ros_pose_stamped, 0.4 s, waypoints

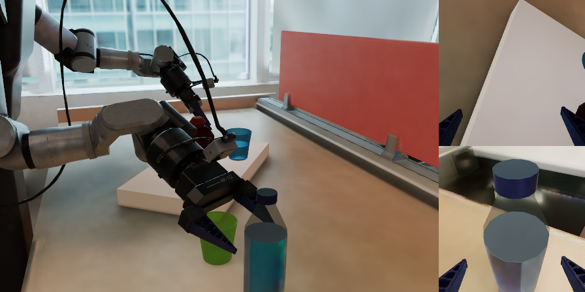R 421 -571 130, 47 -80 -38, -87 -50 -1, 97. L 581 220 94, 51 -50 -70, -29 -87 41, 103. Camera 195 -1119 467, 29 91 -31, 95 -30 -1
right_pose: {position: {x: 0.4214, y: -0.5707, z: 0.1296}, orientation: {x: 0.717, y: -0.417, z: 0.485, w: 0.276}}
right_gripper: {position: 0.0972}
left_pose: {position: {x: 0.5807, y: 0.2200, z: 0.0936}, orientation: {x: 0.918, y: -0.077, z: 0.301, w: 0.247}}
left_gripper: {position: 0.1034}

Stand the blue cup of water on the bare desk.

right_pose: {position: {x: 0.4146, y: -0.5598, z: 0.1374}, orientation: {x: 0.719, y: -0.415, z: 0.484, w: 0.277}}
right_gripper: {position: 0.0978}
left_pose: {position: {x: 0.5811, y: 0.2210, z: 0.0933}, orientation: {x: 0.918, y: -0.076, z: 0.302, w: 0.246}}
